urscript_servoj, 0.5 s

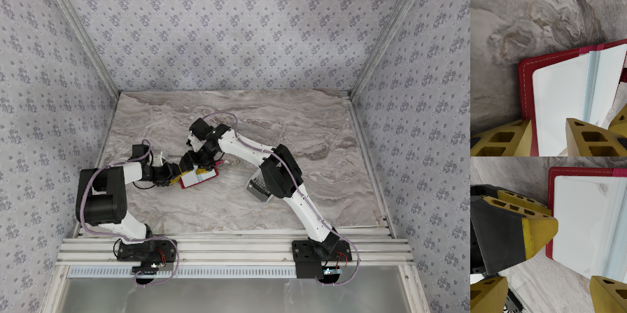R joints 49 138 119 -51 -35 32, 277 168 67, -26 58 -77, 31 -71 -64, 60. L joints 4 91 35 -15 43 -25, 285 218 20, 29 -65 -70, 27 -65 71, 22. Camera -167 -1 955, 50 0 -87, 0 -100 0
servoj([0.8581, 2.4116, 2.0773, -0.8966, -0.6098, 0.5552]) # right
rq_move(91) # right
servoj([0.0735, 1.5965, 0.6150, -0.2631, 0.7506, -0.4411]) # left
rq_move(194) # left

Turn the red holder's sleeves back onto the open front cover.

servoj([0.8491, 2.3866, 2.0723, -0.9076, -0.6131, 0.5587]) # right
rq_move(95) # right
servoj([0.0726, 1.6009, 0.6090, -0.2817, 0.7312, -0.4337]) # left
rq_move(195) # left
